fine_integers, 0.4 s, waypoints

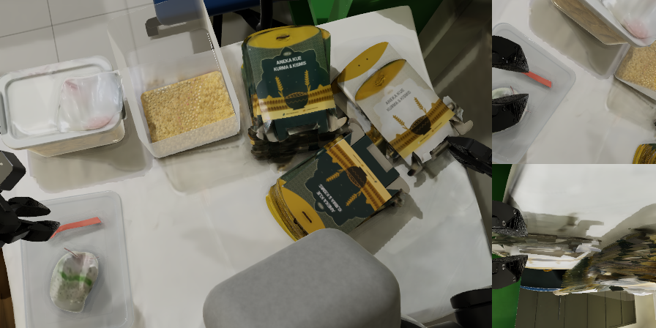R 325 -465 37, 74 63 -24, 18 16 97, 24. L 343 366 149, 3 -37 -93, -87 -47 16, 29. Camera 147 35 1136, 21 -5 -98, -23 -97 0
32504,-46501,3715,8905,19372,15162,2401,34330,36619,14928,24360,-13994,3101,2861

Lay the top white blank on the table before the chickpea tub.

33695,-45311,3801,8912,19325,15277,1772,34326,36611,14924,24358,-14008,3107,3014
